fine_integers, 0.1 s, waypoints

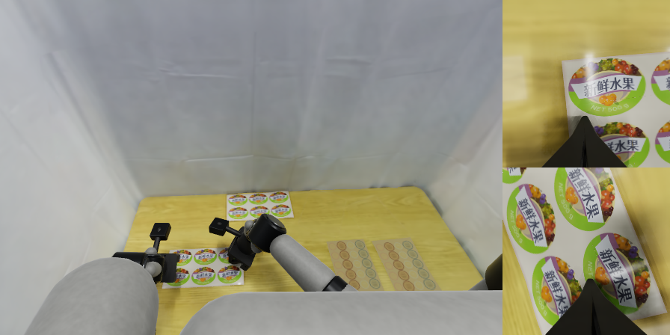R 371 126 14, -8 47 -88, 91 -32 -26, 0. L 355 301 15, 40 -7 -91, -5 -100 5, 0. Base. Camera 63 64 704, 70 1 -71, 0 -100 -1
37140,12645,1424,-22181,-14852,-2744,0,35468,30141,1475,30115,-582,6369,0,0,0,0

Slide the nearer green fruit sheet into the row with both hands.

36495,13214,1442,-22218,-14708,-2699,0,35140,30691,1483,30166,-700,6416,0,-2,0,-1
